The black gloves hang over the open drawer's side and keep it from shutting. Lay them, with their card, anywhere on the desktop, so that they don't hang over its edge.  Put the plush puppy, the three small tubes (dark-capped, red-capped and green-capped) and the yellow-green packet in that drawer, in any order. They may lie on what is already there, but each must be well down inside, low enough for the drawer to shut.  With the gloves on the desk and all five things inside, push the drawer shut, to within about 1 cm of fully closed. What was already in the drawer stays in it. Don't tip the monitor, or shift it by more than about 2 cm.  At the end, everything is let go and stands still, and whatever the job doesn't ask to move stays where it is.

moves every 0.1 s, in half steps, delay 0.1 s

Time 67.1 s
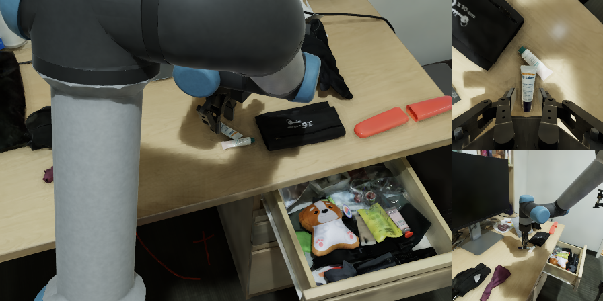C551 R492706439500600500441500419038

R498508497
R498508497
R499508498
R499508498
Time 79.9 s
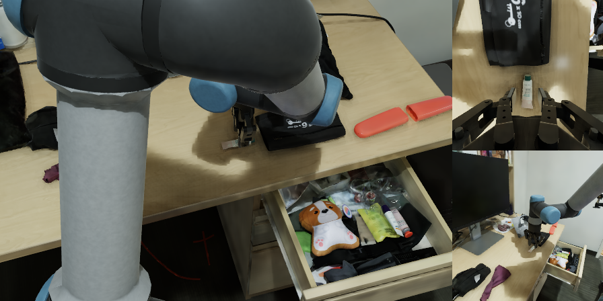C551 R502706430500600501519501402036

R499508498
R499510498
R499508498
R499508498
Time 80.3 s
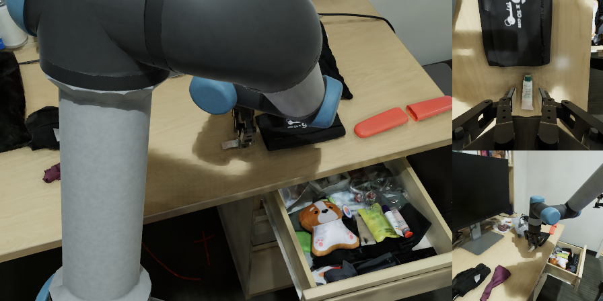C551 R502707430500600501519501402036

R499508498
R499508498
R499508498
R499508498
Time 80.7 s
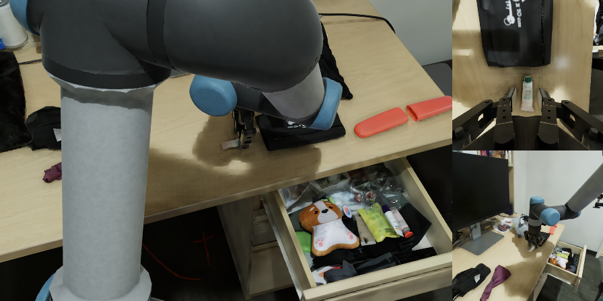C551 R502708430500600501519501402036

R498508497
R498506497
R499504498
hold
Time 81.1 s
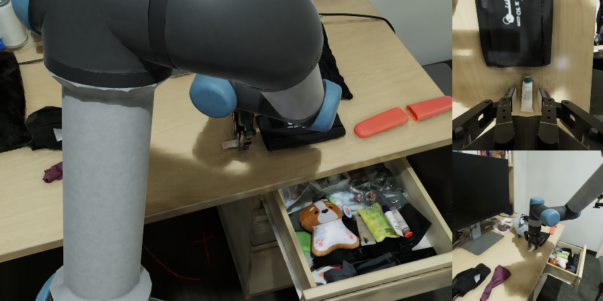C551 R502709430500600501519501402036

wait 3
R500500500500500500464
R500500500500500500464
R500500500500500500464
R500500500500500500480
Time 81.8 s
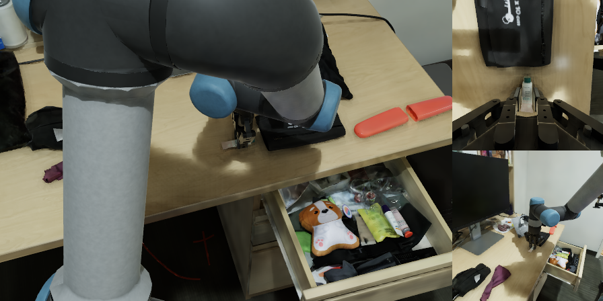C551 R502709430500600500519500402016

R499500498500500500488
R499500498500500500488
R499488498499500498488
R500476500
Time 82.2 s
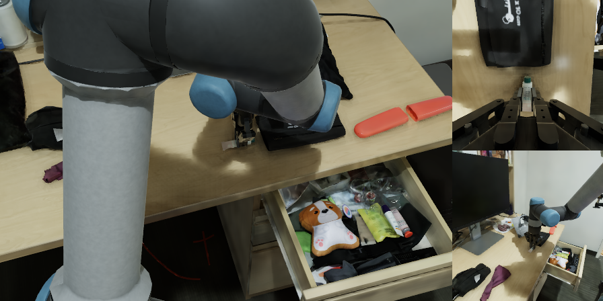C551 R502709430500600501519501402012

R507456491498504501490
R517444485500508500490
R540434462500522500490
R558434444502534499490
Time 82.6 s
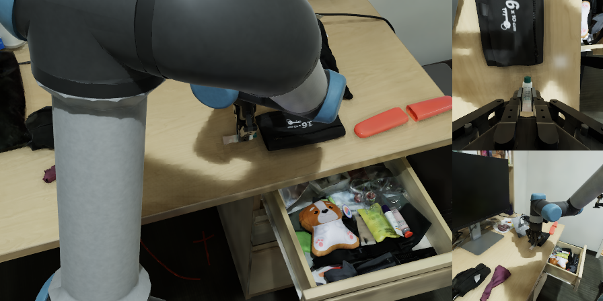C551 R503702427500600499516499401012

R570434430500542500490
R571434427500542500490
R571434427500542500490
R571436427502544499490
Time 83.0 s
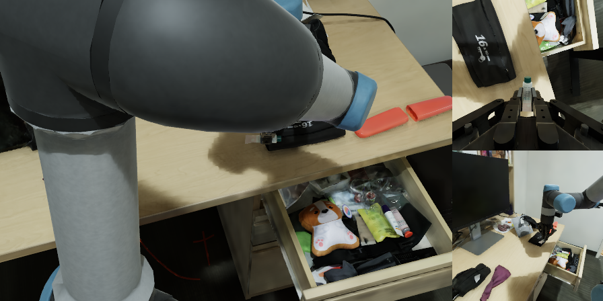C551 R513692417500600499496499400012

R569436428502544499490
R569436428500542500490
R571436427500542500490
R571436427500542500490
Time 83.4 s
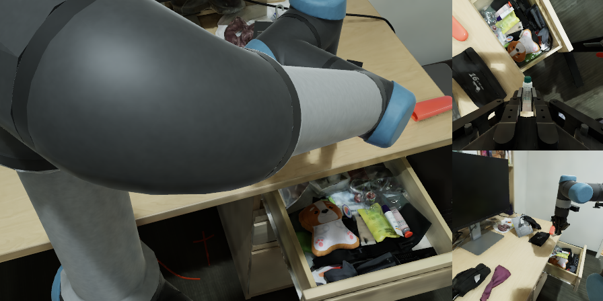C551 R527679403500600500466500406012

R571436427502542499490
R568436427500542500490
R545458454500528500490
R521478480500512500490
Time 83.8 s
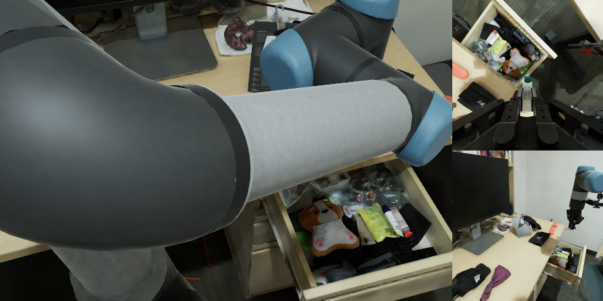C551 R539668390500600499444499417012

R504494500
R503494501
R503496501
R503496501
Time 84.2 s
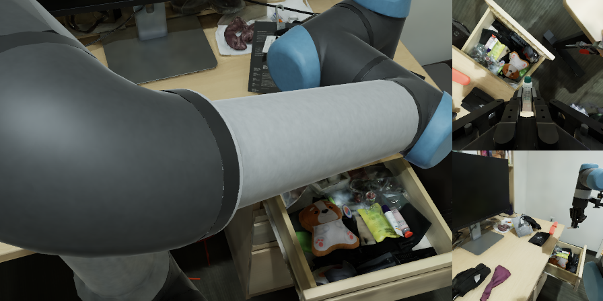C551 R540667389500600499442499419012

R503496501
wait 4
R507504503500502500490
R524520516500508500490
R549544531500516500490
R575570548500524500490
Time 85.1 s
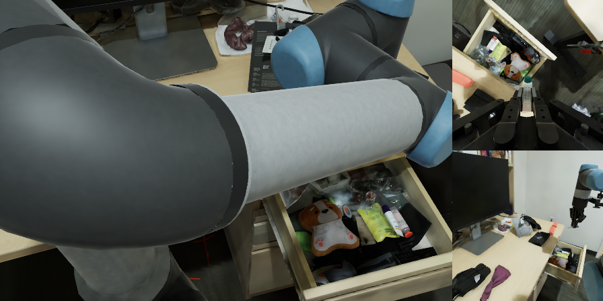C551 R543669391500600500440500420012

R592596557500530500490
R604624564500534500490
R606650560500538500490
R603672555500540500490
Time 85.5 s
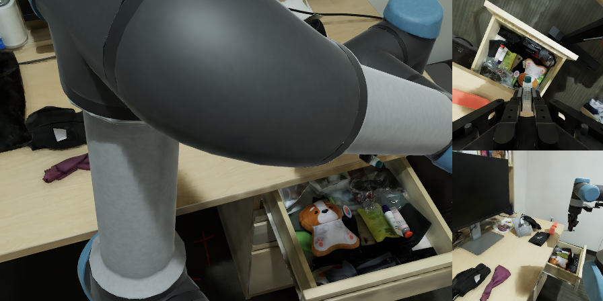C551 R559687401500600500426500433012

R595686546500540500490
R580694536500538500490
R564692522500536500490
R546680510500534500490
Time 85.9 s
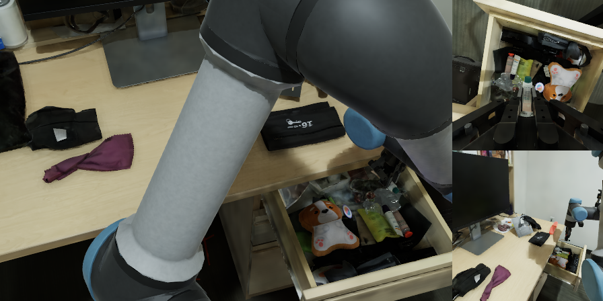C551 R576720409500600500412500453012

R532656502498528501490
R518622499498522501490
R510578497498514501490
R502538496500506500490
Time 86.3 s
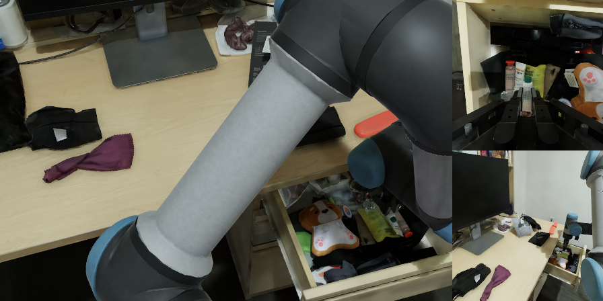C551 R582745410500600500405500469012

R499512498
R497504499
R496504498
R496504498
